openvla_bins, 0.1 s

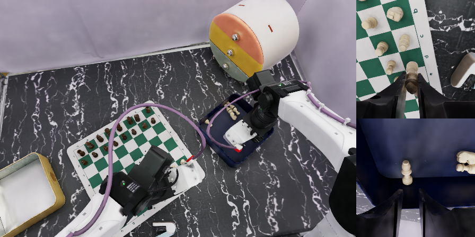R 258 17 753, -2 38 93, -65 -71 28, 23. L -50 205 662, 38 24 89, 35 86 -38, 15. Camera 754, 0 -40 -92

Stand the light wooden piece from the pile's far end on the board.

128 128 128 128 128 128 65 128 128 129 129 127 128 0
